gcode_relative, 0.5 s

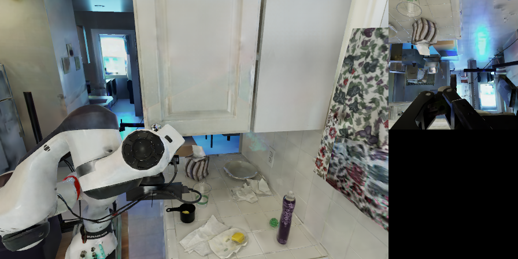R 252 -261 425, 17 83 -53, -97 22 4, 56. Camera 173 -894 769, 29 89 -35, 95 -31 0

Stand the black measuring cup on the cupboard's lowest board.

G91 G1 X18.2 Y15.4 Z-57.7 A-1.5 B0.5 C-3.3 S56.0
